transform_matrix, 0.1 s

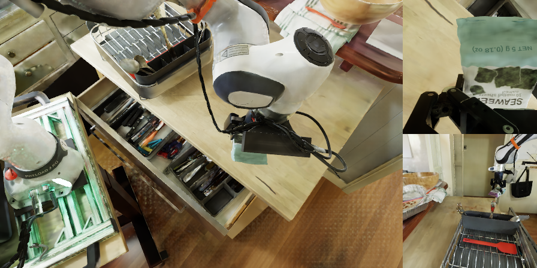R 496 -231 169, -8 10 -99, -85 51 12, 79. Camera 242 -433 778, 22 40 -89, 88 -48 1
matrix: -0.522 -0.849 -0.077 0.496 -0.852 0.515 0.099 -0.231 -0.044 0.118 -0.992 0.169; gripper: 0.079

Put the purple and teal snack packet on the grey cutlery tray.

matrix: -0.644 -0.760 -0.086 0.457 -0.765 0.644 0.037 -0.233 0.027 0.090 -0.996 0.164; gripper: 0.078
